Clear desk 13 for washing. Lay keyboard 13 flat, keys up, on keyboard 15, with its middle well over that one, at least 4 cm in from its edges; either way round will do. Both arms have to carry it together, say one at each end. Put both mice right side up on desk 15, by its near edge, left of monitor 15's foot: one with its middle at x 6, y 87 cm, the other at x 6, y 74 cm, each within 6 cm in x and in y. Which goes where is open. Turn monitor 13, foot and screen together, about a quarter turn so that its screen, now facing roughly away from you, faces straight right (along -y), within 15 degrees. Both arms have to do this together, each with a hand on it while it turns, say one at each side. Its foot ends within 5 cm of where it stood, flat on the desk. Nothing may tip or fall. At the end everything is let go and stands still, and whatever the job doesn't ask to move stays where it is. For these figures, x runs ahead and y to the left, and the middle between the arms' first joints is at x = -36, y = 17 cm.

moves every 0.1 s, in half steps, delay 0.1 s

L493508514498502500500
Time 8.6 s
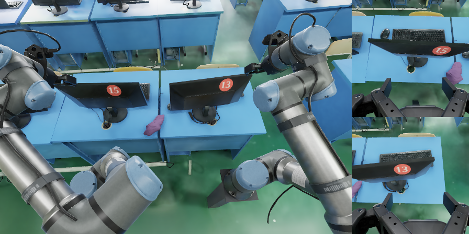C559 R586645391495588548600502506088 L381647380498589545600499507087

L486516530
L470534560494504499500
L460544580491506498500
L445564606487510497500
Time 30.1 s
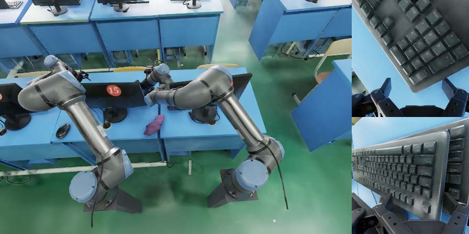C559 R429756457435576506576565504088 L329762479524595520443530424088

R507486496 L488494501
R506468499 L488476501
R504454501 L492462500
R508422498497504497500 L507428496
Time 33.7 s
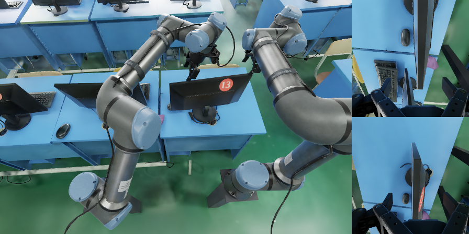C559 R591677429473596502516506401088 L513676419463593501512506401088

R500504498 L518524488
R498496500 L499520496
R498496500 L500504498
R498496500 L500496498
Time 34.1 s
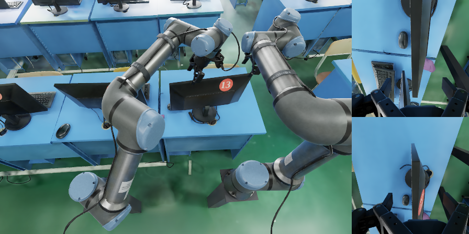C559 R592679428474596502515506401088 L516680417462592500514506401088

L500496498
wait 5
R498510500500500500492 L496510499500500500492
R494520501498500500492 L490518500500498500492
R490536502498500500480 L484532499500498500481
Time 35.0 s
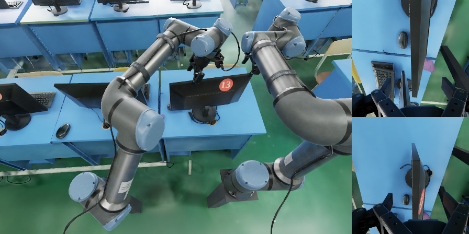C559 R591679428474596502515506401084 L516680417462593500514506401083

R488548503498500500488 L480538500498498500488
R488550501500500500481 L482540500498500500482
R488544501500500500492 L482536502500500500493
R492534500498500500489 L486528501500500500490
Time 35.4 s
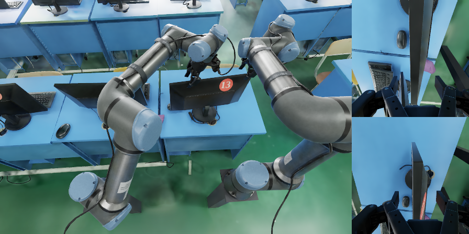C559 R589686429474596502515506401064 L513687417462592499515505401064

R494528501 L488522503
R498516500498500500460 L495510503500500500460
R498508500500500500460 L498504502500500500460
R500502500500500500460 L500498500500500500460
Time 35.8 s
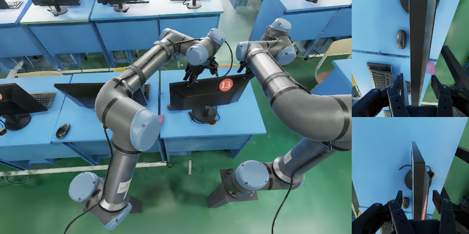C559 R588690429474596502515506401048 L511691417462593499515505401047

R500502500500500500460 L500498500500500500462
R500502498500500500476 L498502502500500500478
R500502498500500500481 L500502502500500500482
R500502498500500500481 L500500502500500500482
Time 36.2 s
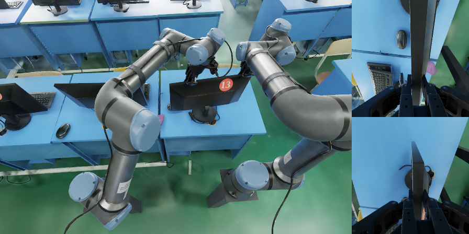C559 R588690429474596502515506401019 L511690417462593499515505401018

R500502500500500500481 L500500500500500500482
hold
R500496498 L498494502
R500488498 L498488502
R502486481500512500490 L497484517500514500490
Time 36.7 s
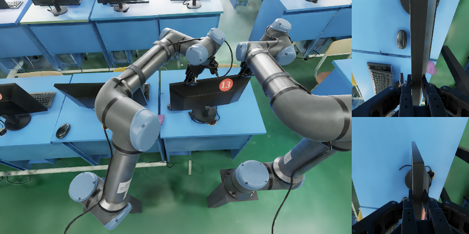C559 R588690429474596502515506401019 L511690417462592499515505401018

R505484466500524500490 L499484533502526500490
R503490448500536500490 L500490549502538500490
R502492444500540500490 L503492553502540500490
R497496439502544500490 L508496556500542500490
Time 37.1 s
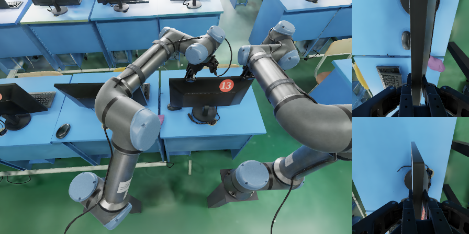C559 R589688422474597505499505400019 L511688423463593506499506400018

R493496440502544500490 L510498555500542500490
R489496441502544500490 L516498554500544500490
R484496442500542502490 L518496554502544500490
R480498443500542502490 L521498551500544500490
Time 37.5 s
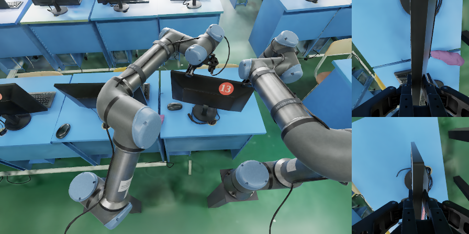C559 R588688411477597512471505404019 L513688433465593515472505404018

R476498444502542502490 L523496550500542500490
R472496447502542500490 L529496549500542500490
R468496447502542500490 L532496546502542500490
R463496451500544500490 L534496544502544500490
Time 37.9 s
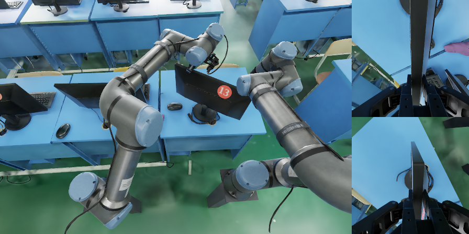C559 R584688400481597518447505416019 L518688441471593524447505415018

R461498453502544500490 L537496541502544500490
R458496456502544500490 L541496538500544500490
R456498458502542500490 L544496536500544498490
R451496461500542502490 L546494533500544500490
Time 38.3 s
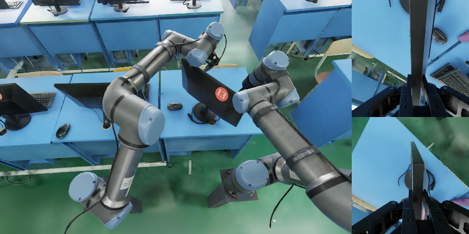C559 R577688391488597523426506434019 L524688449478593531426505433018

R449498464500542502490 L547494531502544500490
R446498469500542502490 L551494526502542500490
R445498471502544500490 L554496521500542498490
R442498478502544500490 L555494519500542498490
